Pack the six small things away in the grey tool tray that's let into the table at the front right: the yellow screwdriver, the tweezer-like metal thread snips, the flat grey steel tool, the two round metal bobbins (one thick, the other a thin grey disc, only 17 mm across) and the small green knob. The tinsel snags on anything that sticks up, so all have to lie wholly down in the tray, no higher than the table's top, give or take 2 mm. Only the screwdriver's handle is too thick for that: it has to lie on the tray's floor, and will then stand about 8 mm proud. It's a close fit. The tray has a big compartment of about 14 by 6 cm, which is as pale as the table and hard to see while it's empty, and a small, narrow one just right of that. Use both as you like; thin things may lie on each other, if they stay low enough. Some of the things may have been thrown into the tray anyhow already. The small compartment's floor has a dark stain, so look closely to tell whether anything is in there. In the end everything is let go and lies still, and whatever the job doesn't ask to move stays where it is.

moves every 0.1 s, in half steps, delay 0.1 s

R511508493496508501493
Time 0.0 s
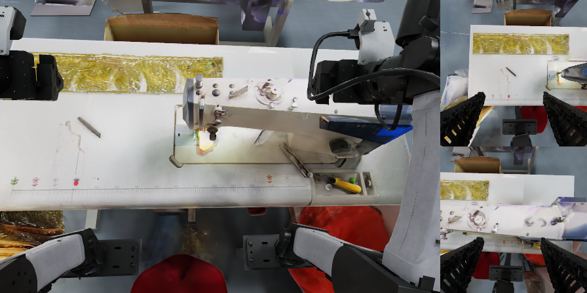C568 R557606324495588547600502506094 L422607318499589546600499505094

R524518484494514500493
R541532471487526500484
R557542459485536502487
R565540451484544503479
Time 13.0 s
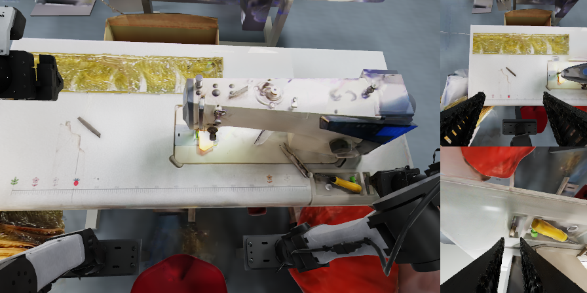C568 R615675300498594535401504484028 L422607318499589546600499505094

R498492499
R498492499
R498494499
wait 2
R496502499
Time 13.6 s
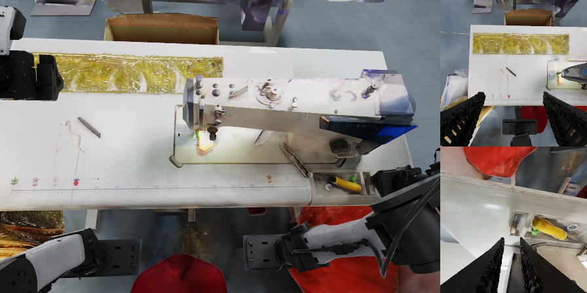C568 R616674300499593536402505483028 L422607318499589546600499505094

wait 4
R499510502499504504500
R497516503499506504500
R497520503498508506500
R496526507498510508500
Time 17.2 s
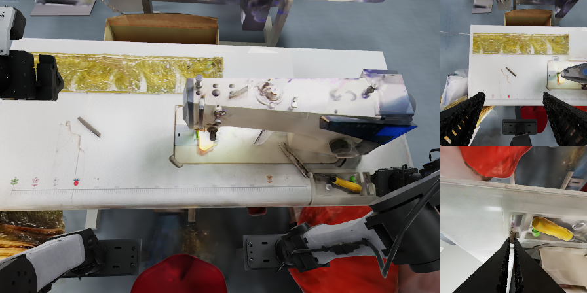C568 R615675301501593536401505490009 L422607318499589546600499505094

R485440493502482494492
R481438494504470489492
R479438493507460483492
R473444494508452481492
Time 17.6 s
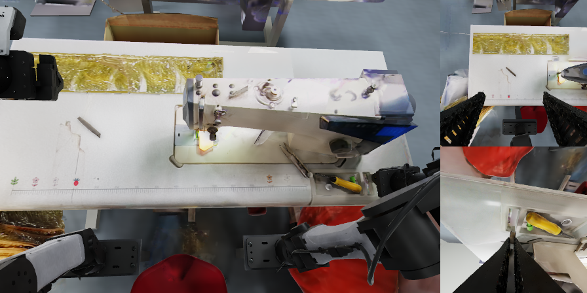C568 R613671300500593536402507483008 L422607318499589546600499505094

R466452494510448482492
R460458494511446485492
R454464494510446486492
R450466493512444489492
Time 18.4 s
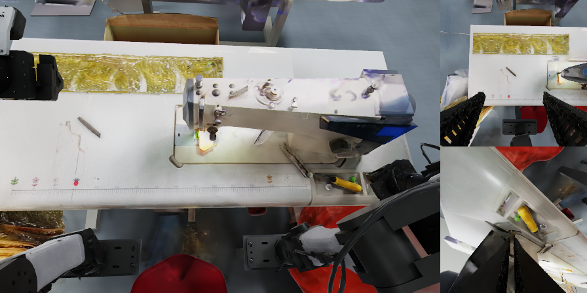C568 R604665298497592540423523441008 L422607318499589546600499505094

R452478493515446486493
R452480493517446486492
R452482493517446486492
R454486494519448487492
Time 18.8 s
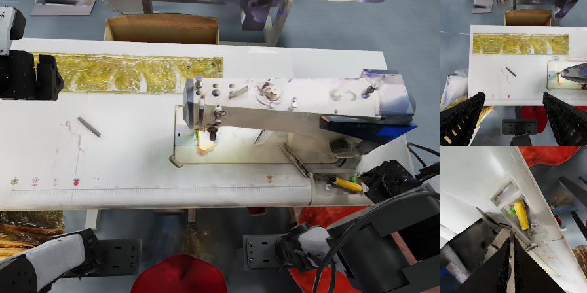C568 R599664297492590542442530425008 L422607318499589546600499505094

R454488494519448485493
R453490496521448486493
R453492498522448484493
R454494498522448484493
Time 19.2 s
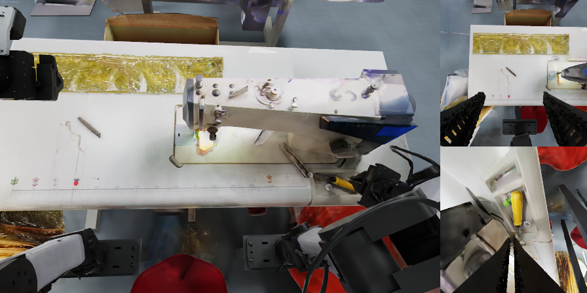C568 R592666296487589544463537415008 L422607318499589546600499505094

R456496499524448484493
R458496502526448483493
R459496504528448484493
R463496505529452482493
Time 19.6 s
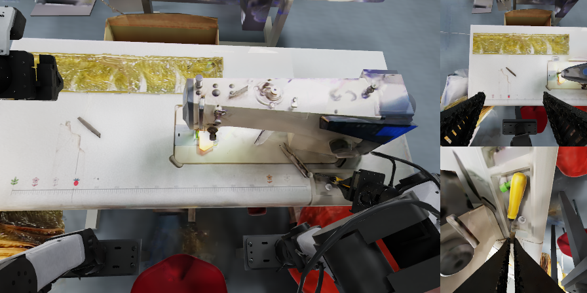C568 R585669294481587545486543411008 L422607318499589546600499505094

R472496508528458484493
R482492511526468485493
R494492513523478486493
R500492515521484488493
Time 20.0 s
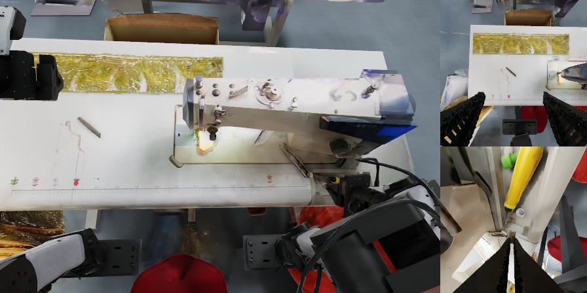C568 R580672293475585547505549413008 L422607318499589546600499505094

R502496515520488489493
R504494514519490491493
R506496514517492493493
R508498515517494493493
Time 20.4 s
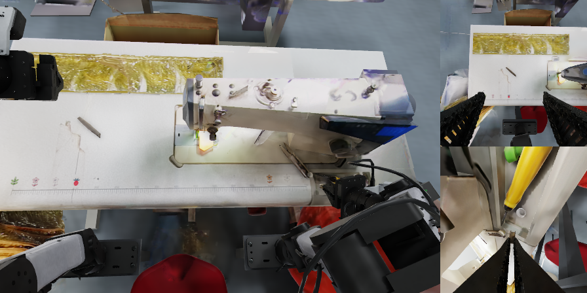C568 R579674293474584548510551415008 L422607318499589546600499505094

R508498513514496496493
R507494513514498496493
R508488513514498496493
R507486513514498496493
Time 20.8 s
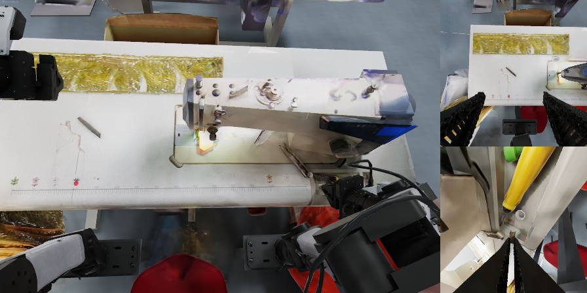C568 R579675293475584548513552416008 L422607318499589546600499505094

R507486513513500498493
R507486513513500498493
R505486510511500497493
R504490508507498498493
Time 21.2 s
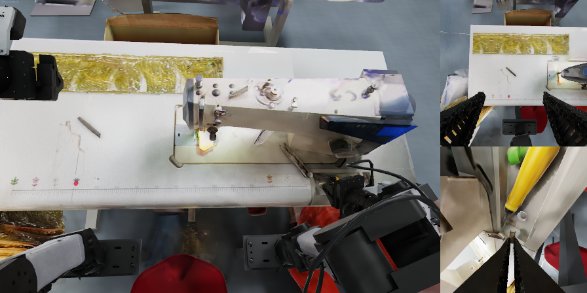C568 R579675294475583551513555417008 L422607318499589546600499505094

R503492505
R503494503
R504494501
R504496501
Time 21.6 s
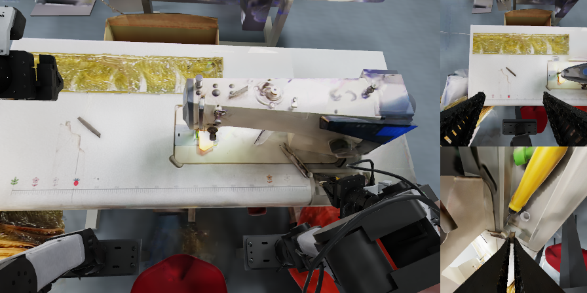C568 R579674295475581552513557419008 L422607318499589546600499505094

R504496501
R504496501
R504498501
R504498501
R504498501
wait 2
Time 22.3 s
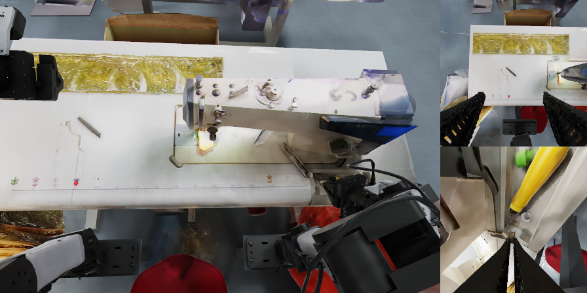C568 R579674295475581553514557419008 L422607318499589546600499505094

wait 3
R498510499499502504493
R498516499498502506493
R498522499496502507493
R498526499495502509493
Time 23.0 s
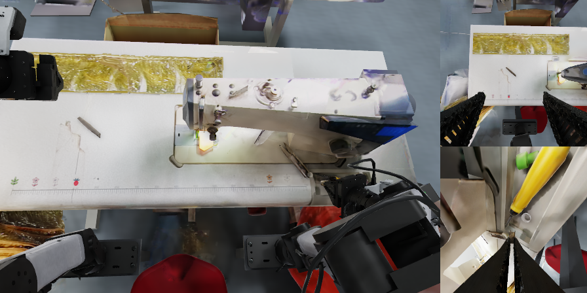C568 R580674295475581553514557419008 L422607318499589546600499505094

R500528500497502510493
R500526500498500508493
R500522500498500508493
R502518501
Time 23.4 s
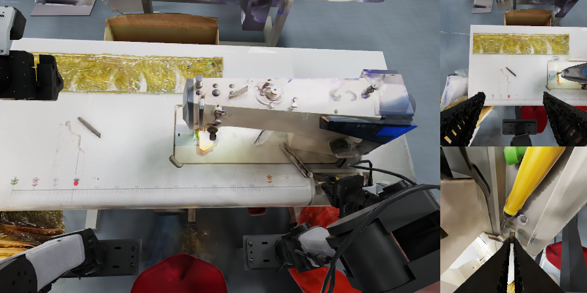C568 R579677295471581551511556418008 L422607318499589546600499505094

R502516501
R504512501
R502510501
R500508500
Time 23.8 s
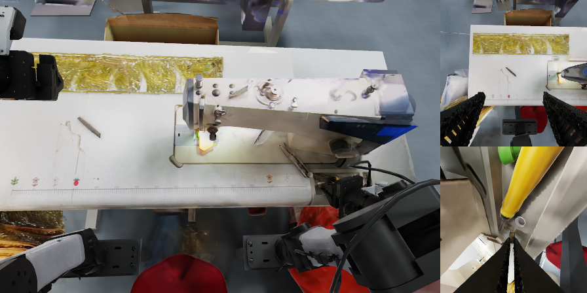C568 R580678295471581551510555417008 L422607318499589546600499505094

R500508500
R500508500
R498508499
R498504499
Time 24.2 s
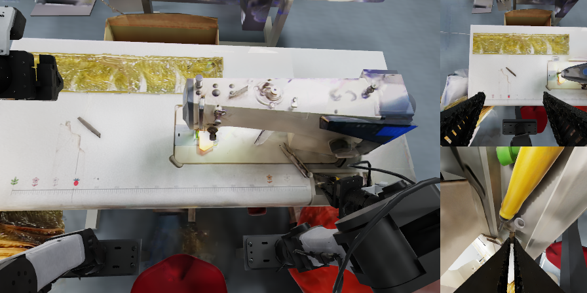C568 R580679295470581550510555417008 L422607318499589546600499505094

hold
R496502499
R496502499
R496502499
R494502498
R494502498
R494502498
R496502499
hold
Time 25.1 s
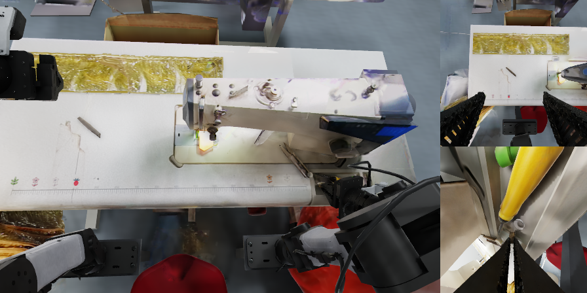C568 R580679295471581551510555417008 L422607318499589546600499505094

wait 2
R498500499499500502514
R498500499499500502514
R498500499499500502512
hold
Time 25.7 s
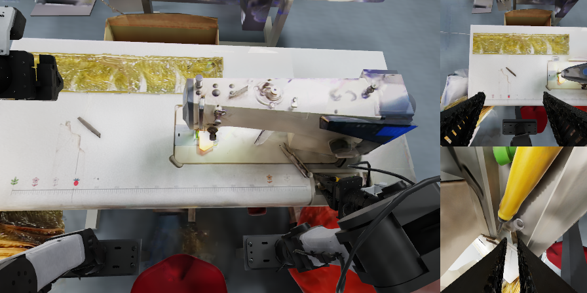C568 R580679295470581551510555417020 L422607318499589546600499505094

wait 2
R501494498501500498500
R503488497501500496500
R504482495502500494500
R504474495503500490500
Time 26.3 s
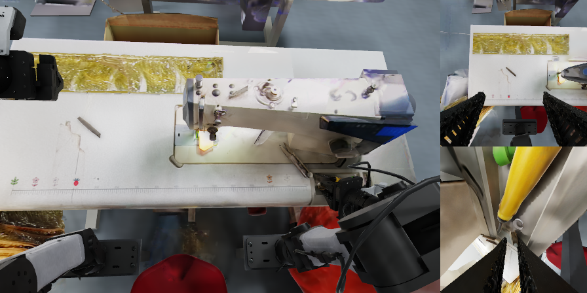C568 R580679295470581551510556417020 L422607318499589546600499505094

R502466492504500489500
R501464490504500489500
R499464489499500496500
R498466493494502500500
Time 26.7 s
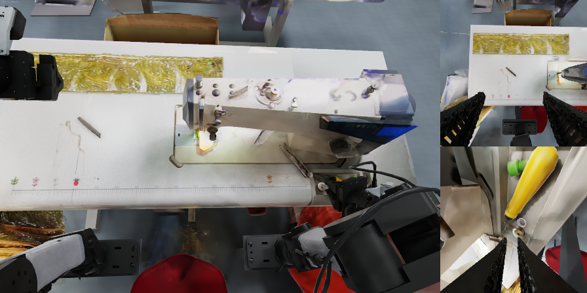C568 R582676294476581554513557419020 L422607318499589546600499505094

R507462498486506504505
R518456502480512504505
R529460501471520506508
R529468501463526512506
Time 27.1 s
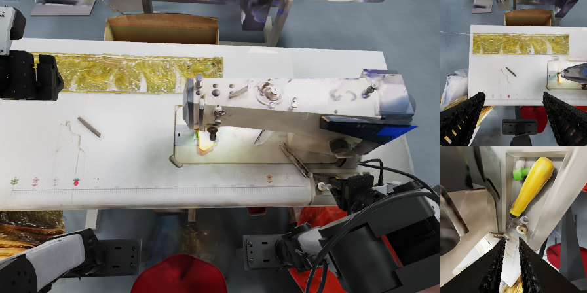C568 R584671295476582552509555417026 L422607318499589546600499505094

R528482498457532516505
R526492496454536519500
R525502495452538519500
R525506495453540517500
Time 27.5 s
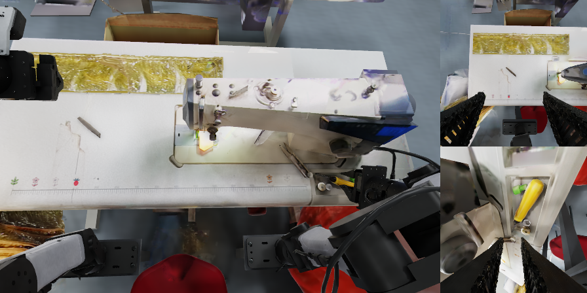C568 R588668297477587544498545411031 L422607318499589546600499505094

R524512497453540515500
R522516496456536514500
R516512495464528508500
R513512493469522505500
